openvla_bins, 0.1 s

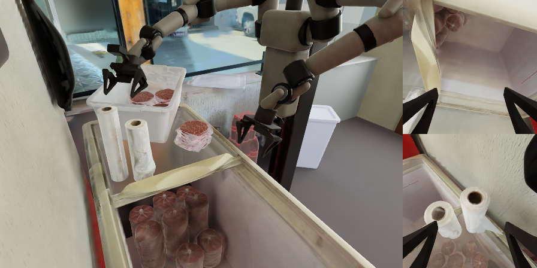R -258 -131 730, -21 89 -41, -97 -14 20, 90. L 158 42 731, -29 89 34, 66 45 -60, 89. Base. Camera 538, 0 -86 -51

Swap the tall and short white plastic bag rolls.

126 128 128 128 128 128 251 128 128 128 128 128 128 254 128 128 128
